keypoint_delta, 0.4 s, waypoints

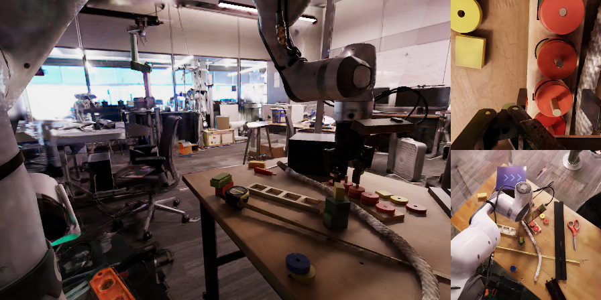R 326 228 580, 0 100 0, -97 0 -23, 53. Camera 265, -1 22 98, 100 3 0

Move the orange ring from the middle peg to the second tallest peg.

R505486464513500503490501499
